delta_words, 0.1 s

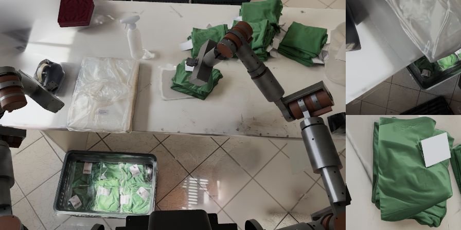R 98 845 615, -22 89 39, 32 -31 90, 72. L -420 827 469, -2 96 29, 78 19 -59, 72. Camera 1033, 1 90 44, 100 -1 0

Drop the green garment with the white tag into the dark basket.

R right 6 down 42 near 3 tipnear 8 cw 1 tipright 4 L left 1 up 2 away 1 tipaway 0
